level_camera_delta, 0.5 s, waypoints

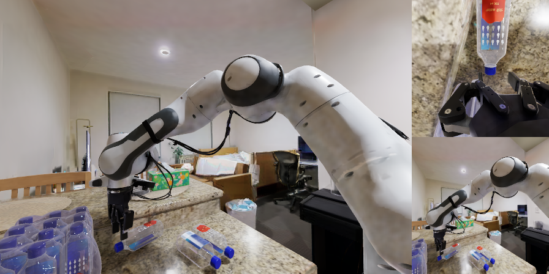R -304 318 579, -4 100 4, 79 5 -61, 57. Camera 400, 0 -2 100, 100 2 0

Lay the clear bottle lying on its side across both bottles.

R493554501501501501499
